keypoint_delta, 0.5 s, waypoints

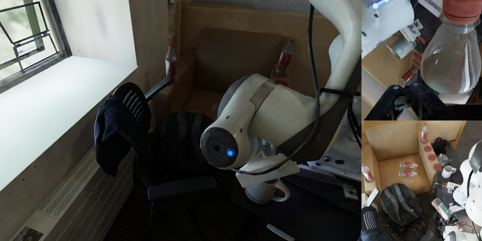R 253 440 447, 56 53 64, -75 65 12, 62. Camera 588, 1 65 76, 100 -1 0

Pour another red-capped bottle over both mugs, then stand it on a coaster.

R498494501462527512522474501
